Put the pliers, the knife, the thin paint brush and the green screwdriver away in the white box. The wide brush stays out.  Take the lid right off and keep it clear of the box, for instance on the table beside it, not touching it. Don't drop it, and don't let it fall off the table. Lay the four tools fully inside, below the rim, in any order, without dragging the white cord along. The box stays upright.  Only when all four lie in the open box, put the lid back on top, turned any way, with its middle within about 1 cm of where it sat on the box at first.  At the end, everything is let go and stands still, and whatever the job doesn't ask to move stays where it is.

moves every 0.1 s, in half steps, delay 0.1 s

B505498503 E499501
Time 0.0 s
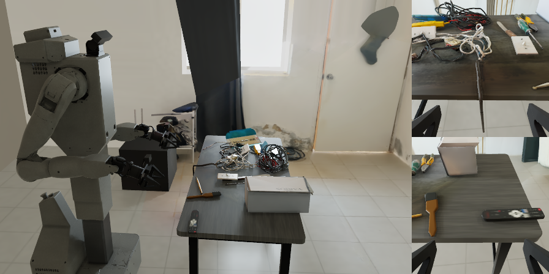C520 R448696628593535491490502401089e290686649 L457697752593535492491502400087e298686760 E500544

R500496500 L498504498 B509496502
R500496500 L498504498 B514495502
L498504498 B517493502
B518492502
B518492502
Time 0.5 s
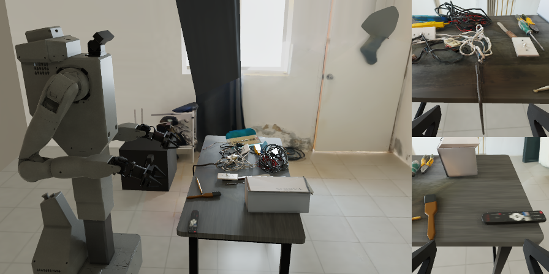C520 R451696627593535491490502400089e293686648 L460697751593535492491502400087e301686759 E500544

B518492502
B518492502
B518491502
B518491502
B518491502
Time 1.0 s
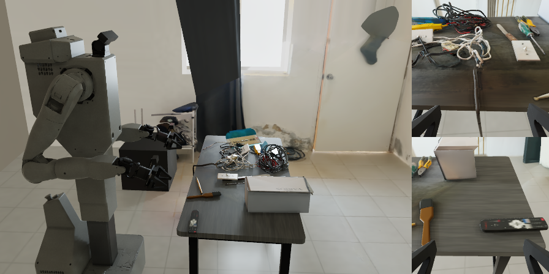C520 R457696625593535492491502400089e299686645 L465697749593535493492502400087e306686756 E500544

B518492503
B518492503
B518492502
B518492502
B518492502
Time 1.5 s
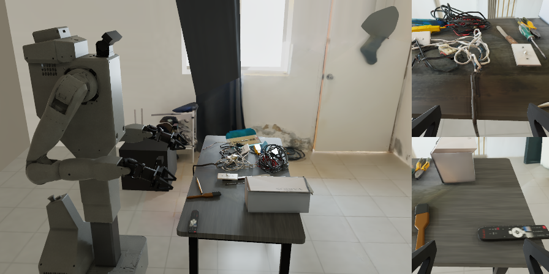C520 R463696623594535492491502400089e305686642 L471697747593535493492502400087e311686753 E500544

B517491502
B517491502
B517491502
B518492502
B518492502
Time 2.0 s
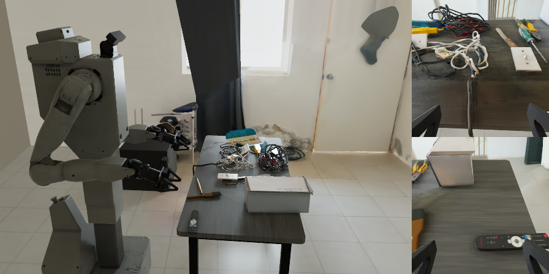C520 R469696621594535493492502400089e311686639 L476697745593535494493502400087e317686750 E500544

B518492502
B518492502
B518492502
B518492502
B518491503
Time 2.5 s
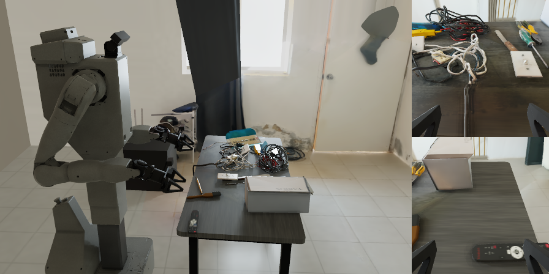C520 R475696619594535493492502400089e317686636 L481697743593535494493502400087e322686747 E500544

B518491503
B518491502
B518492502
B518492502
B518492502
